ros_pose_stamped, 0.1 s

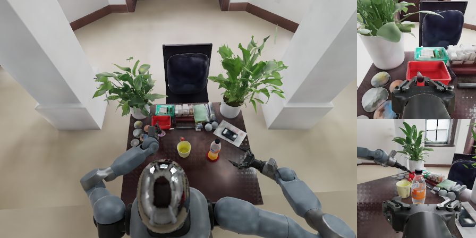R 358 -367 203, 61 72 -34, 76 -65 0, 102. L 655 106 84, 81 -4 -58, -6 -100 -1, 18. Camera -92 -40 1299, 55 -1 -84, -5 -100 -2
right_pose: {position: {x: 0.3575, y: -0.3669, z: 0.2027}, orientation: {x: -0.742, y: -0.343, z: -0.522, w: 0.243}}
right_gripper: {position: 0.1021}
left_pose: {position: {x: 0.6550, y: 0.1057, z: 0.0840}, orientation: {x: 0.889, y: -0.027, z: 0.458, w: 0.010}}
left_gripper: {position: 0.0183}

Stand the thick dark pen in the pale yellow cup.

right_pose: {position: {x: 0.3575, y: -0.3669, z: 0.2027}, orientation: {x: -0.743, y: -0.343, z: -0.522, w: 0.242}}
right_gripper: {position: 0.1032}
left_pose: {position: {x: 0.6522, y: 0.1051, z: 0.1127}, orientation: {x: 0.887, y: -0.026, z: 0.461, w: 0.012}}
left_gripper: {position: 0.0000}
